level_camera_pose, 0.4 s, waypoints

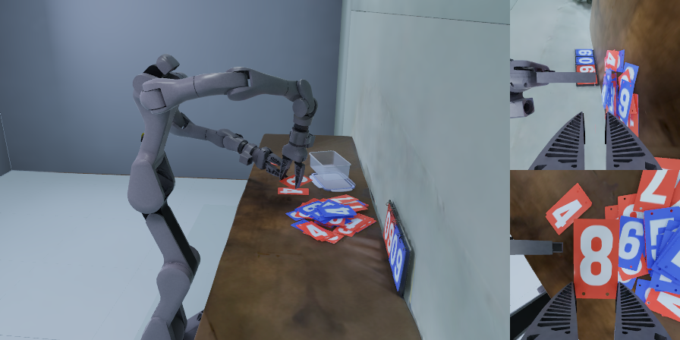R 145 690 1751, -15 98 14, 73 20 -65, 73. L 133 685 1857, 71 21 -67, -15 98 14, 37. Camera 830, 0 34 94, 100 0 0
R536672688485598514573520435073 L533671714571521433485598514037

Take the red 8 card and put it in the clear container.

R537672689485598514573520435070 L533671714571521433485598514036
